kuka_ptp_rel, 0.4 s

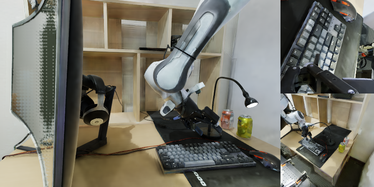R joints 20 27 4 -115 -33 104 -73, 465 62 122, -25 -67 -70, -83 -23 51, 88. Camera 23 414 351, 97 -16 -15, -16 -99 1

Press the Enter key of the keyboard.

PTP_REL {A1 0.01, A2 -0.06, A3 -0.02, A4 -0.01, A5 0.01, A6 0.01, A7 -0.05}
GRIP(87.7)
